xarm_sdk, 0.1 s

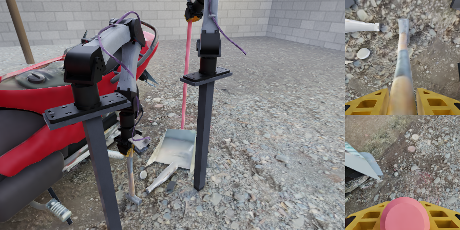R 387 -490 779, 71 -10 -70, -19 -98 -5, 23. L 134 71 297, 1 3 -100, -27 96 3, 22. Camera -531 367 853, 69 -55 -47, -62 -78 0
right.set_servo_cartesian([387.2, -489.7, 779.0, -175.7, -45.5, -14.0])
right.set_gripper_position(211)
left.set_servo_cartesian([134.1, 70.9, 297.1, 178.2, 0.9, -164.3])
left.set_gripper_position(203)

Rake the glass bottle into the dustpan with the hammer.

right.set_servo_cartesian([371.2, -466.3, 779.6, -178.3, -45.2, -9.2])
right.set_gripper_position(0)
left.set_servo_cartesian([134.1, 70.2, 293.2, 179.4, 0.7, -165.1])
left.set_gripper_position(0)
